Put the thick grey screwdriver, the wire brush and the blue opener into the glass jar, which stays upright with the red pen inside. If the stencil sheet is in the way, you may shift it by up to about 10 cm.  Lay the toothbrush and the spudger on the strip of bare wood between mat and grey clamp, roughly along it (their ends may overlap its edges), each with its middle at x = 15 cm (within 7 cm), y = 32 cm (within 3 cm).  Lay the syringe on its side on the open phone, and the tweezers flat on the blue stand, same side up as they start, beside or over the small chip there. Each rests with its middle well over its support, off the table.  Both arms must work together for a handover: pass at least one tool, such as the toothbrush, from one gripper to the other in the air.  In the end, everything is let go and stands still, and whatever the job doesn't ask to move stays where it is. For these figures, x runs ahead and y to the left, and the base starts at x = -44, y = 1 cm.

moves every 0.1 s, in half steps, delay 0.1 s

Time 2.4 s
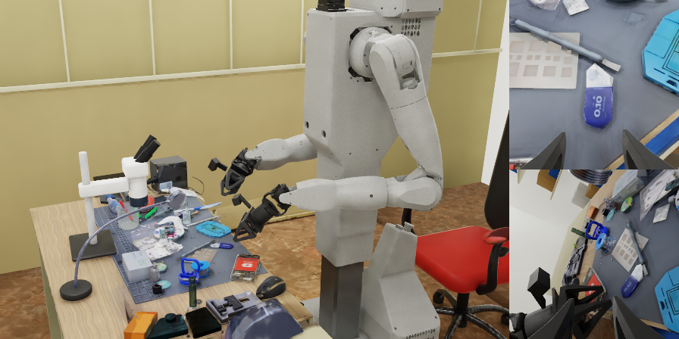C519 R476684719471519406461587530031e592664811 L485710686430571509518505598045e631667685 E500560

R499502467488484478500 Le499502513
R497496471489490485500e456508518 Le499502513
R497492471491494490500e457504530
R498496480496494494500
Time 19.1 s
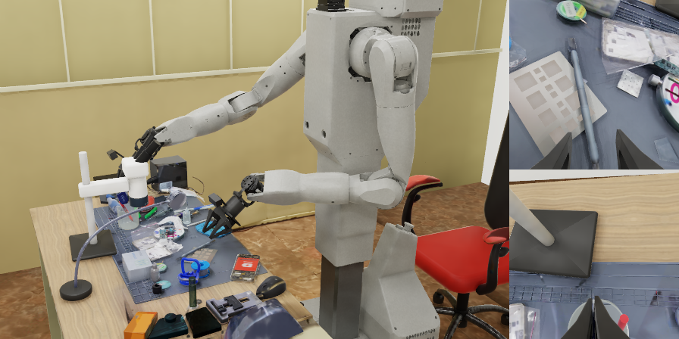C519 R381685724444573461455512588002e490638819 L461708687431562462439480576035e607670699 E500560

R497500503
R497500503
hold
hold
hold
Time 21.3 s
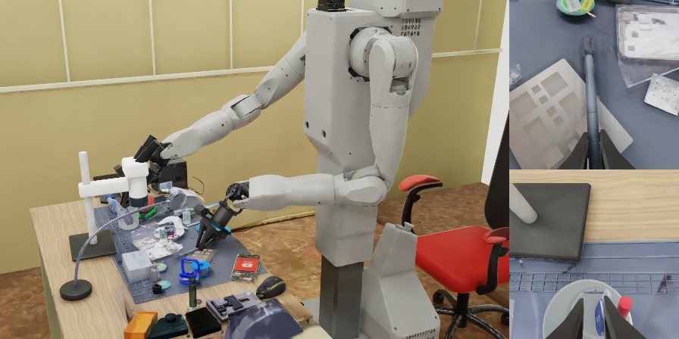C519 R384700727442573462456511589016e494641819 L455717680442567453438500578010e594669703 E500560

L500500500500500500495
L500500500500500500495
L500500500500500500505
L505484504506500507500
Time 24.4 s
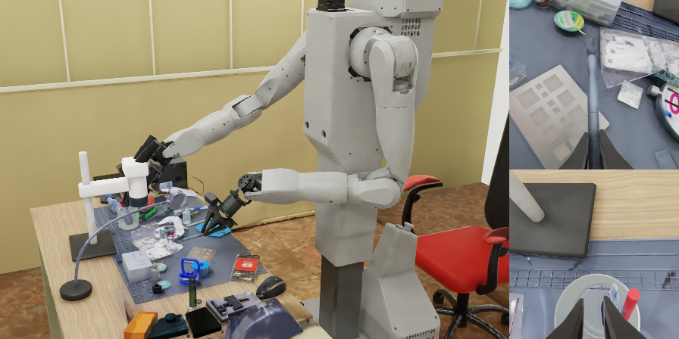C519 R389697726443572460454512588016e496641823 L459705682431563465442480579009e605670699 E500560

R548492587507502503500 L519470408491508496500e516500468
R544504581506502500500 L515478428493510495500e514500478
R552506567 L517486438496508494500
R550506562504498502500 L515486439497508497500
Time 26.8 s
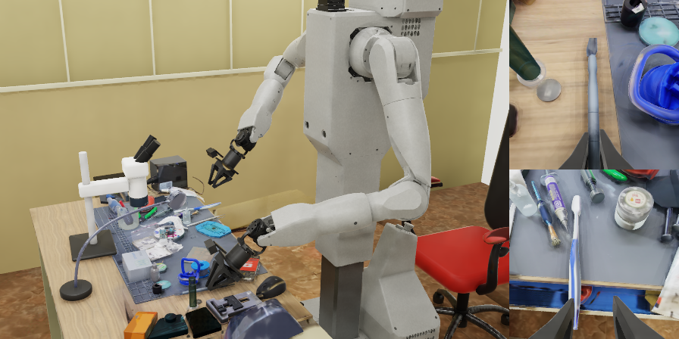C519 R461701777440571464450502587031e533611883 L467718620431567473464500593009e610662651 E500560

R531514504e521508502 L495502502500500500514
R518522499 L495500502500500500511
R514526493 L496500500500500500507
R509518493
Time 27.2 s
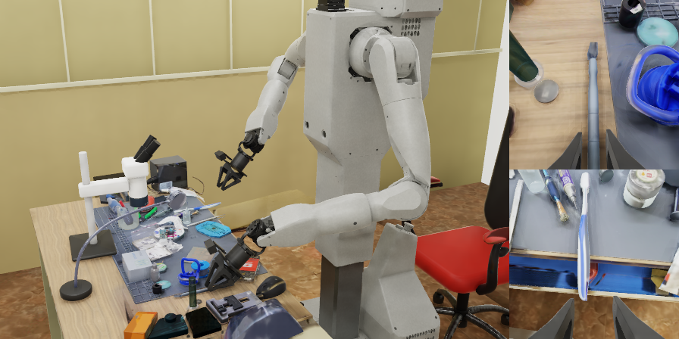C519 R468704778440572464449500586031e537611884 L467718620431567473464500593019e610662651 E500560

R504512495
R501512498501500503500
R501512498
R503512497
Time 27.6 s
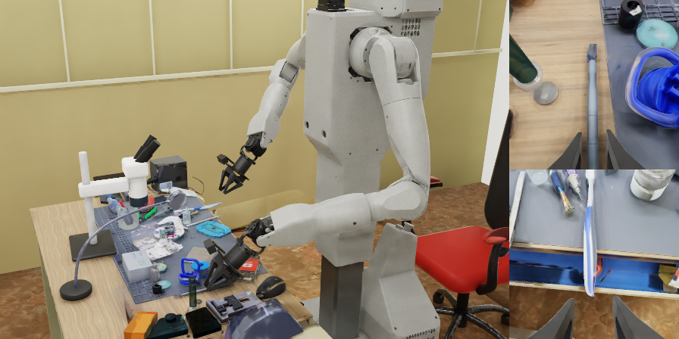C519 R469707777440572464449500586031e539614883 L466718620431567473464500593019e610662651 E500560

R504510495
R499504497
hold
R495498502
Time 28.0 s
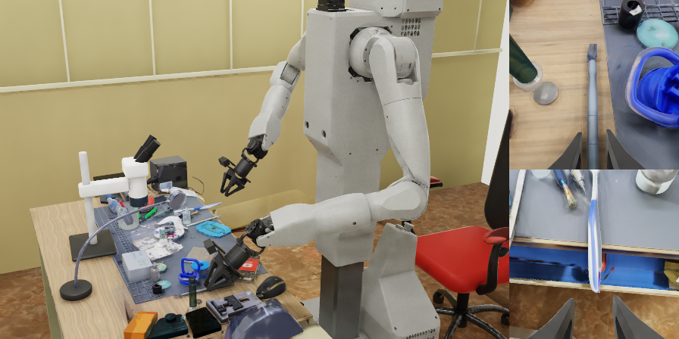C519 R471709776440572464449500586031e540616882 L466718620431567473464500593019e610662651 E500560

R495498502
R495498502
R497500503
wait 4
R487516490
R475534481
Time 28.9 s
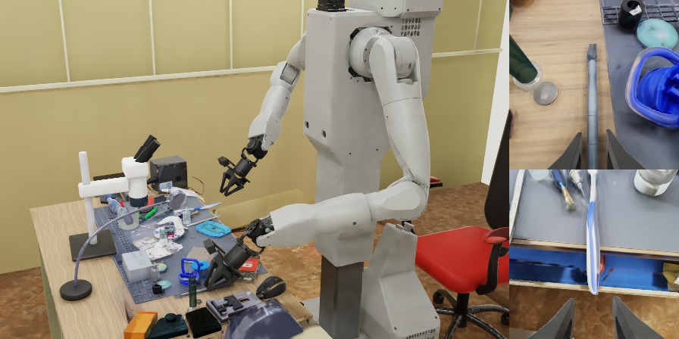C519 R469709776440571465449500586031e540617882 L466718620431567473464500593019e610662651 E500560

R470540474
R473536471
R478524480
R482516486
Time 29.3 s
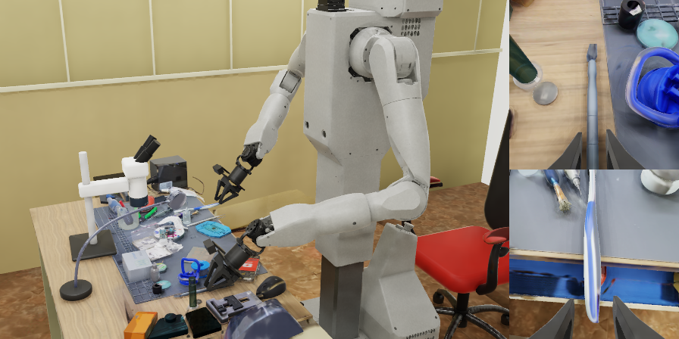C519 R464716773439571465450499586031e540625877 L466718620431567473464500593019e610662651 E500560

R492510492
R498506495
R499504497502500501495
R502502496500500500495
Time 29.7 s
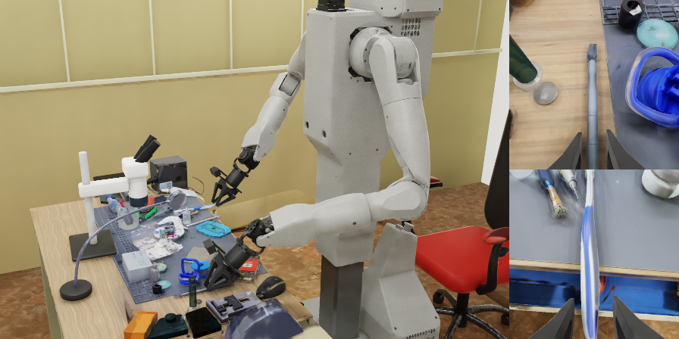C519 R462718772439571465450499587030e540627875 L466718620431567473464500593019e610662651 E500560

R504502495500500500490
R503502497500500500490
R503502497501500498490
R503502499501500498491
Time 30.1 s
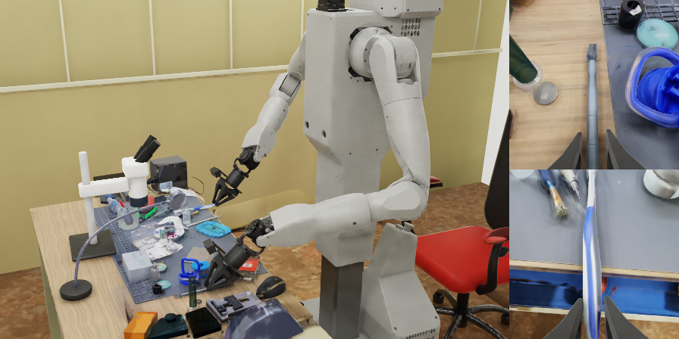C519 R462718771439571465450499587016e540628875 L466718620431567473464500593019e610662651 E500560

R500500500500500500493
R500500500500500500493
R500500500500500500495
R500500500500500500495
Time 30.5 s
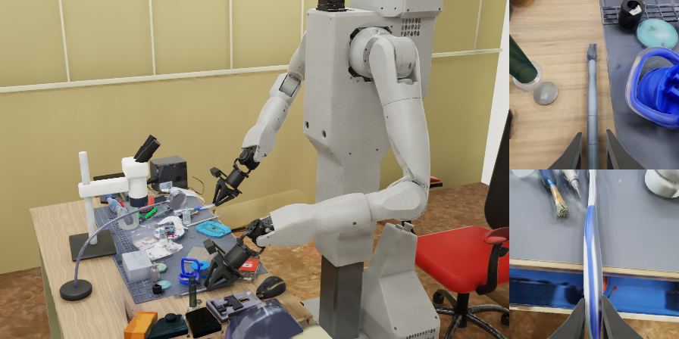C519 R462718771439571465450499586013e540628875 L466718620431567473464500593019e610662651 E500560

R509478504500500500505
R516458509
R520444509
R520448519
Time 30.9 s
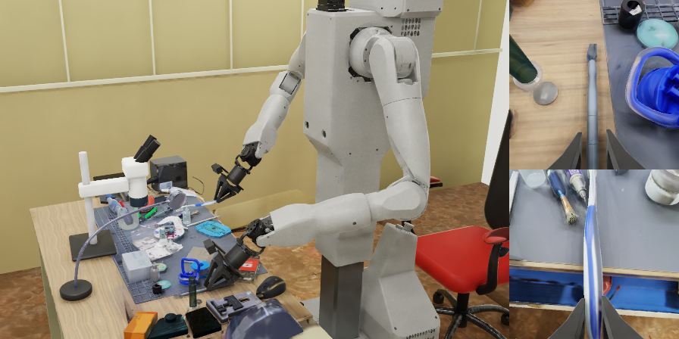C519 R464712770439571465450500587013e540625877 L466718620431567473464500593019e610662651 E500560

R512470514
R506492507e506492507
Re509504499
R504504500
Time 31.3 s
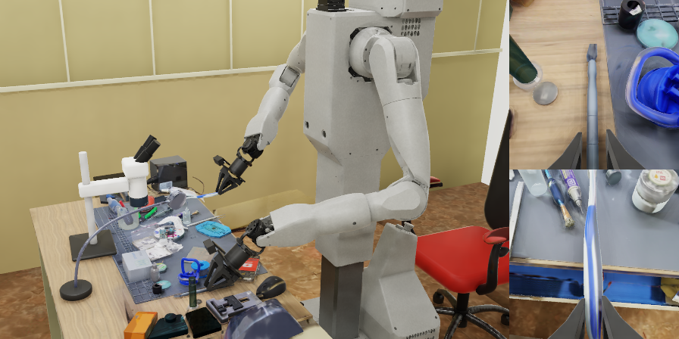C519 R465707773438571466450498587013e539619880 L466718620431567473464500593019e610662651 E500560

R507504499
R504502500
hold
hold
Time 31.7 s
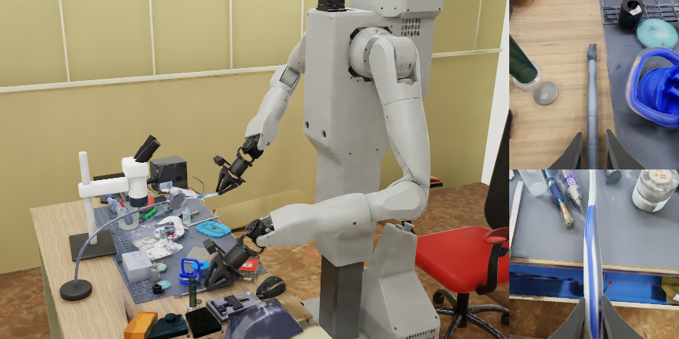C519 R465707773439571466450499587013e540620880 L466718620431567473464500593019e610662651 E500560

hold
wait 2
R505462483489500500500 L529468519505500504500
R510422465480502500500 L557436535510502508500
R520424448478502502500 L562434548516504509506
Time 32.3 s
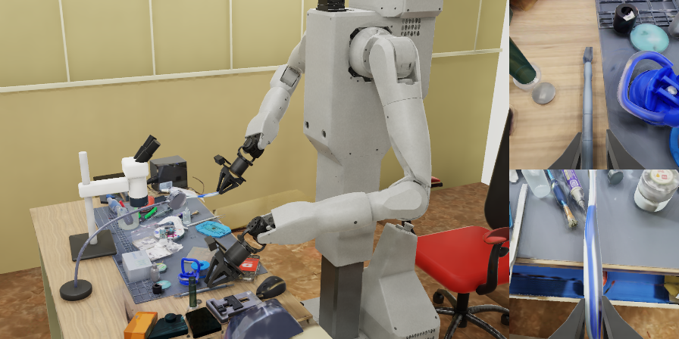C519 R467704771439570463451503587013e540620880 L467713623429566475465497594019e613662652 E500560

R520450448482502501500 L555452540515504506506
R522472446483504499500 L541454541516502509500
R516482461487502499500 L523468529510502506500
R516484457486502498500 L518472534510502506500
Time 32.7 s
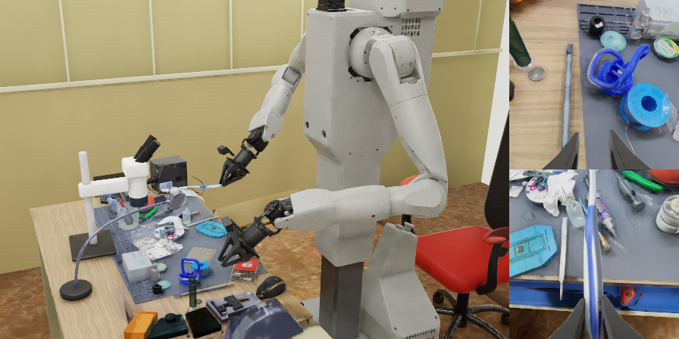C519 R470694761438565455451513586013e542620880 L476702632424563484467485593024e625661654 E500560

R519486445484502498500e530546474 L521468543515504506500
R521484433481502499500e536558465 L524456558520504510500
R519490449486502498500 L519476538513502505500
R517492453486502498500 L518480540513502505500
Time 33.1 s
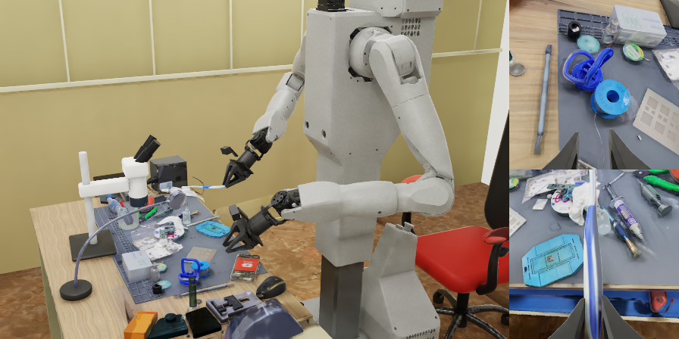C519 R474692752439561450453523585013e546628876 L479695640421560491471475592024e631660656 E500560

R515490448485502500500 L520474552517504507500
R517486433480502500500 L521462563520504510500
R516492450486500498500 L516480544513502505500
R516496452487500499500 L518484544513504505500
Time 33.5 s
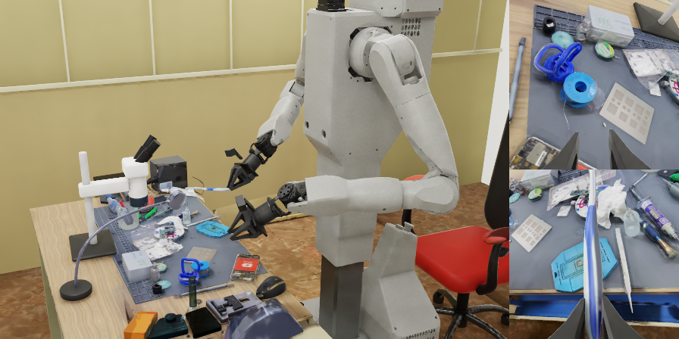C519 R479690741439556444453532583013e550635871 L482689650418557500475464590024e636661661 E500560

R513498447485502500500 L520476550515504506500
R516498435481502499500 L525468565518504508500
R516498450486500496500 L518484544513502505500
R515500454488500497500e528534464 L518488544513504505512
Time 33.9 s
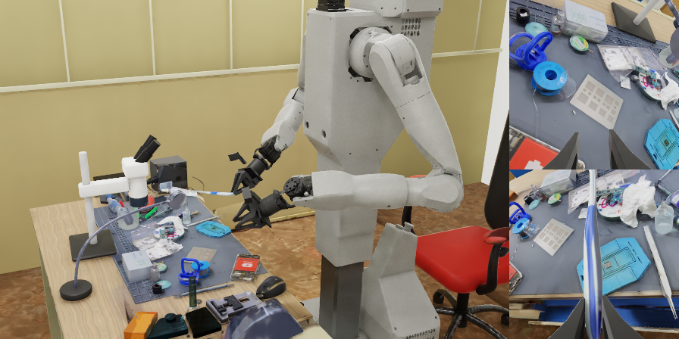C519 R483691731440551439454540579013e554642864 L486685660415553507479454586024e640660665 E500560

R513500449485502500500e531538457 L521486554517504505512
R521504435482502497500 L525478569521506507508
R523504451486500496500 L518488544513502505500
R514502456486500496500 L518496546512502503500
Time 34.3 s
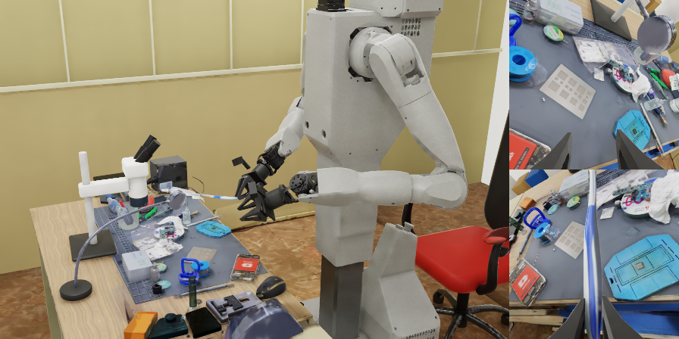C519 R487691721440546434454548575013e559649857 L489681670413548516484444581035e645660670 E500560

R510504450486500498500 L521498559516504504500
R513508443484500498500 L522498566519506506500
R516502450486500496500e524528458 L519504549514504504500
R512502462490502498500e524522464 L500510530508502501500
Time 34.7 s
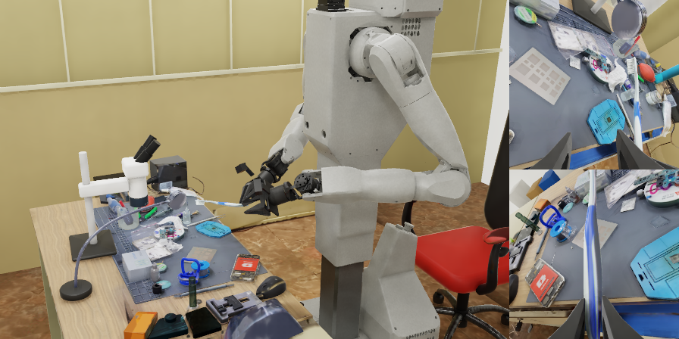C519 R490693712442541430455556570013e562653850 L492681681413543523488436576036e648659674 E500560

R509504467492502499500 L487512525508502501500
R509506469492500499500 L481510525508502501500
R509506473492500499500 L482508516506500502500
R502500479494500500500 L486506514506500502500
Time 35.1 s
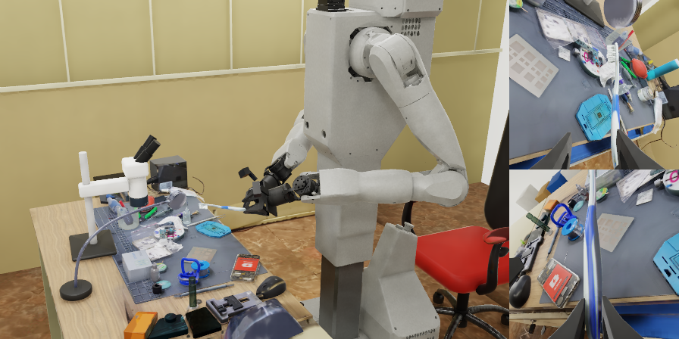C519 R493694706442538427456560566013e565657845 L491683686413541526490432573036e647660677 E500560

R501498481494500500500 L489506511
R502500484 L491506511504500502500
R502502484496500498500 L491504511
R505500483496500498500 L492506510504502502500
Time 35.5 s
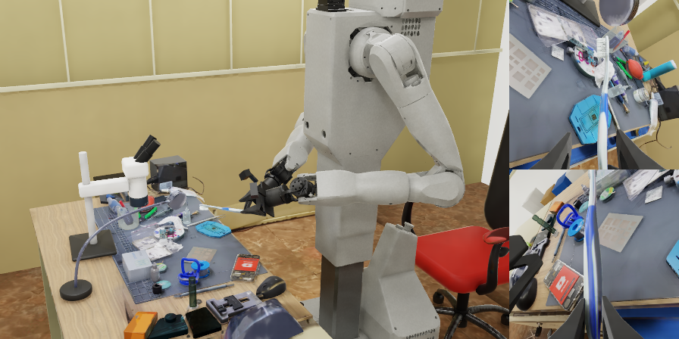C519 R494694703443535426456563564013e566658842 L489684689412539528491430571036e645661678 E500560

R502498486 L492504508
R499498491 L495502502e495504513
R497498497 Le496504514
R496498498
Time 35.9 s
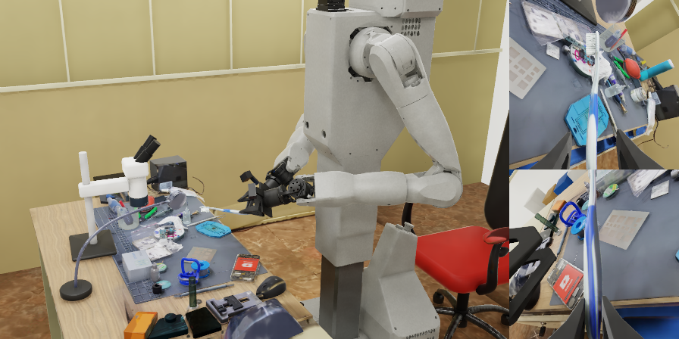C519 R495695701443535426456564564013e566659841 L487684691412538529493429570036e644662679 E500560

R496498498
L502502496
hold
hold
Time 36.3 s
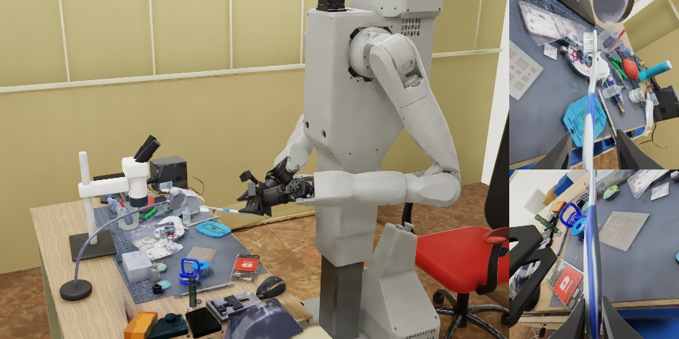C519 R494694701443535426456564564013e566659841 L487684691412537529493428569036e644662681 E500560

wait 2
L480508502
L464514504503500499500
L458510502
L464502509
